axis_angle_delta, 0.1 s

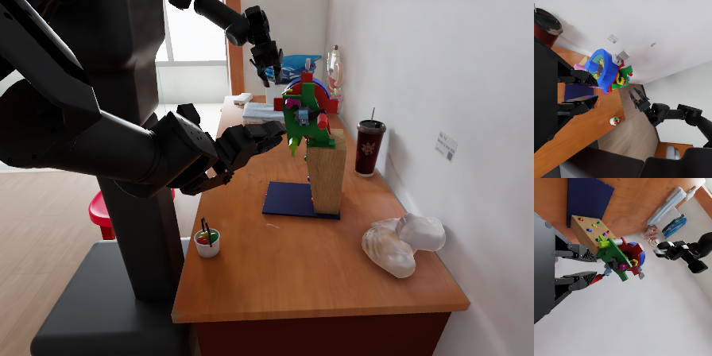R 356 -135 282, 76 65 -2, 36 -39 85, 21. L 358 152 326, 11 -89 -44, -95 3 -30, 20. Camera 307 -780 552, 3 86 -51, 100 -4 -1

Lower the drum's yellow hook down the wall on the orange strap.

right position: -2.0 -0.2 -0.8; rotation: 0.68 0.69 -0.25 16.1; gripper: 2.1
left position: 1.2 -2.1 2.9; rotation: 0.45 -0.39 -0.81 16.2; gripper: 2.0
